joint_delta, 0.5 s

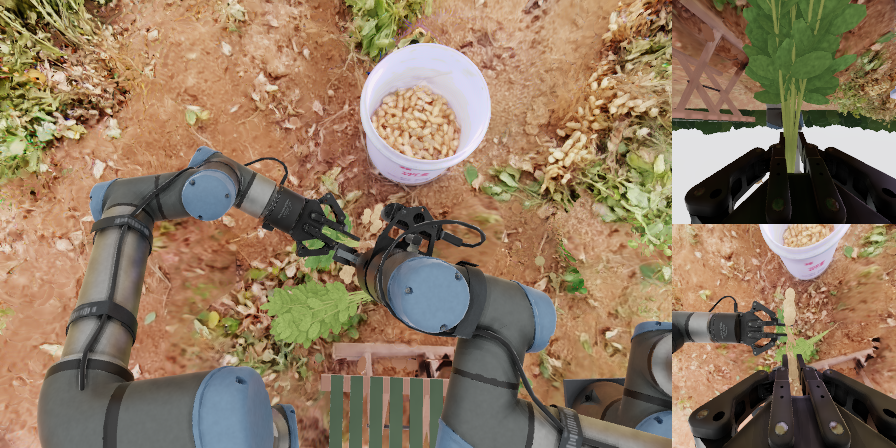R joints -16 -97 -89 -72 82 98, 324 102 460, 19 16 -97, -40 -89 -23, 13. L joints -83 -107 -111 -117 37 -22, 369 116 324, -44 -86 -26, 89 -46 0, 19. Camera 270 158 1304, 14 -2 -99, -3 -100 1

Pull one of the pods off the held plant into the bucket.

R483514561406516485499 L500500500500500500481
